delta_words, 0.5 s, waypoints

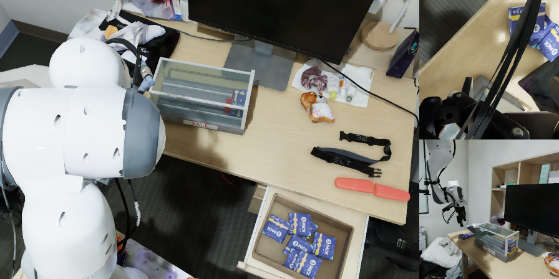R -277 943 572, 2 97 26, -49 -21 84, 88. Camera 1122, 0 90 43, 100 0 0

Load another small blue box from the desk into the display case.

R left 65 down 85 away 50 tipaway 4 ccw 6 tipright 10
